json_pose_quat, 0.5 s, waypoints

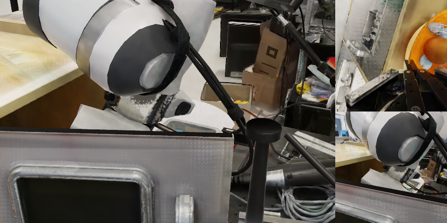R 440 241 236, 40 17 -90, 82 37 43, 3. Camera 90 635 626, 43 -79 -44, -88 -48 0
{"arm": {"position": [0.440, 0.241, 0.236], "rotation": [0.124, 0.530, 0.819, 0.183], "gripper": 0.003}}

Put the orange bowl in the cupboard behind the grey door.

{"arm": {"position": [0.466, 0.244, 0.230], "rotation": [0.141, 0.560, 0.792, 0.199], "gripper": 0.000}}
